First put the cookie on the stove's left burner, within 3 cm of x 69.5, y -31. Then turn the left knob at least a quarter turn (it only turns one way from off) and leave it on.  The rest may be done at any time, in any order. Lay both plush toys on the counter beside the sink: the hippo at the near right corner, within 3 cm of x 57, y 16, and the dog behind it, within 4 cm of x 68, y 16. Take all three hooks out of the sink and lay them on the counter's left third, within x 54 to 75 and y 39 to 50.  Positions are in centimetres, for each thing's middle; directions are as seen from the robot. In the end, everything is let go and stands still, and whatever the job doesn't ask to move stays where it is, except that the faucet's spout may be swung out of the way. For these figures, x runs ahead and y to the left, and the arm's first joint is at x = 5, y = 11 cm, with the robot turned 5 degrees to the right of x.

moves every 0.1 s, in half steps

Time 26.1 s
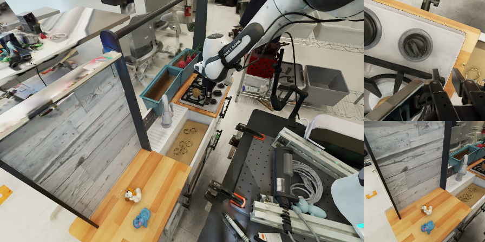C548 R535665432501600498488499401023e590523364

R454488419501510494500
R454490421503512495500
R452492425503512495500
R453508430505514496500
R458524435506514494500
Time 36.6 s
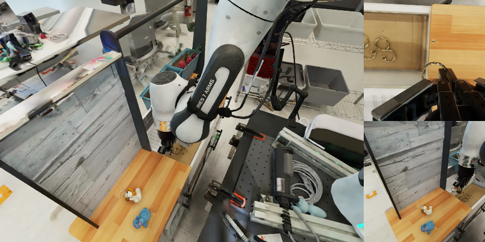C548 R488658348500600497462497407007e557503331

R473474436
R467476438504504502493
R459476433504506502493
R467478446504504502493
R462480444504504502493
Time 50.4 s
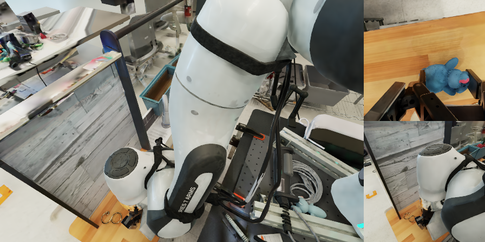C548 R470668296500600500444500417057e539513300

R553472575498502499490
R556480577
R555486576500498500490
R554490578
R551494579500498500490
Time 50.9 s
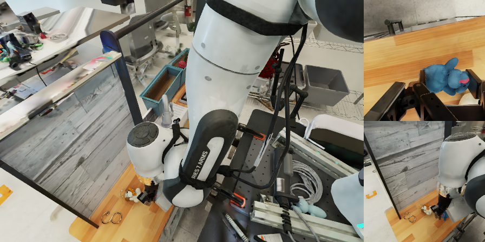C548 R480666311500600500441500420057e544507308

R549496578
R548500580
R547502582
R543504577499496502490
R530502554
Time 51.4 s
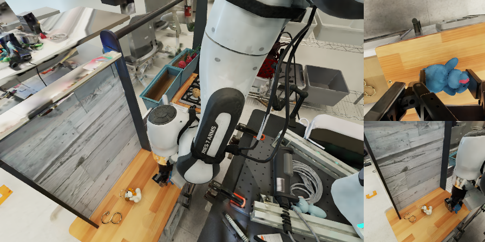C548 R490666326501600500439501421057e547505316

R522510543
R516514533499496502490
R513518532
R511522531
R507524529499496502490
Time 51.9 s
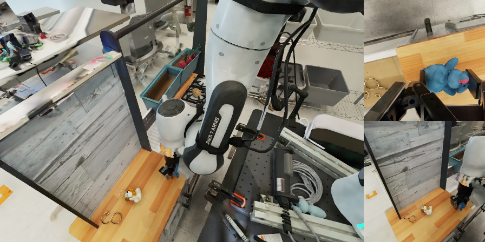C548 R494667332501600500438500421057e549505320

R503524524
R498528517
R494530511
R491534509
R489536508501496503490
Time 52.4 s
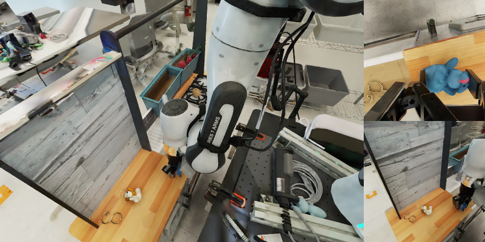C548 R496670334501600499438500422057e549507322

R486532509
R484528509
R482522509
R482520509501496503528
R482518509501496503528
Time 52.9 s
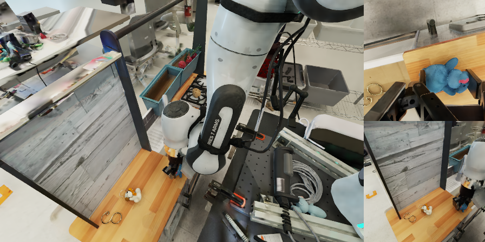C548 R497671334501600499437500422060e548508322

R482518509501496503528
R485516508502496501521
R490514506502496501512
R495508504
hold
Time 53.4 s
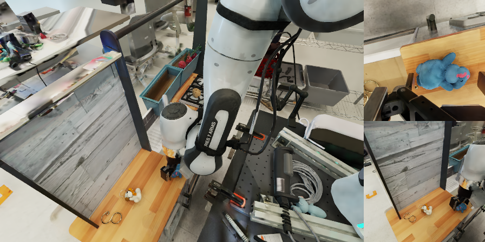C548 R494674335500600500439499421085e547511322

hold
R501496498
R501494498
R501496498
R503494499
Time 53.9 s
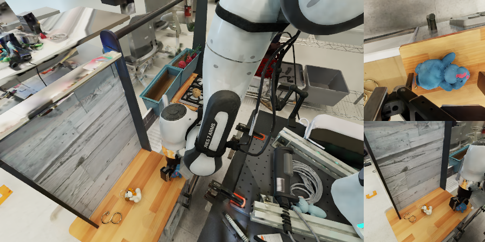C548 R494674335500600500439500421085e547511322

R503494499
R503494499
R503494499
R503496499
R503496499
R503496499
R504496497
R504496497
R504498497
R504498497
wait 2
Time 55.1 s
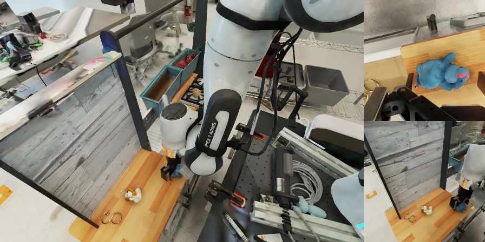C548 R495673335500600500439500421085e547510322

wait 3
R503476499
R508452498499500497500
R521428529498500495460
R533412561498500492460
R541424585498500492460
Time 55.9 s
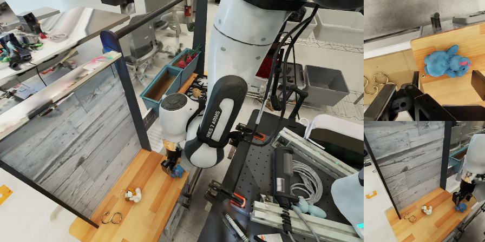C548 R495667338501600501438501421072e550505322

R544444596497498494460
R543466593494496494460
R533486562493494496469
R525496559493494496479
R521500563495494497488
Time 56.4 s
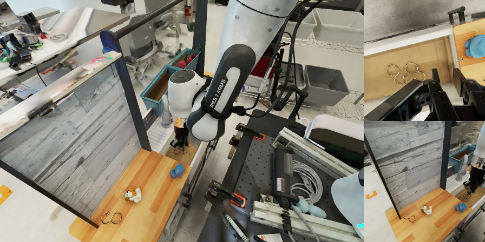C548 R503659356503600501437503422024e559499330

R520500578495494497500
R512500567495494497500
R512510572495496497500
R512520576495496497500
R512530583495494497500
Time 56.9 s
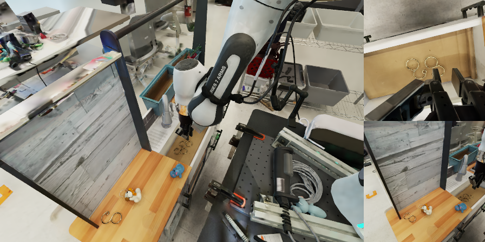C548 R508658369505600501437504422023e562500335

R507532567495494497500
R506550566495496497500
R504564565495496497500
R506576571495496497500
R502568560495494497500
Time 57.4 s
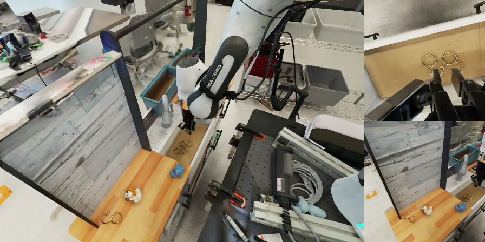C548 R511663381507600501437505422023e563506341

R503580554495494497500
R502592548496494495500
R500604547496496495500
R498590538497496496500
R497590532
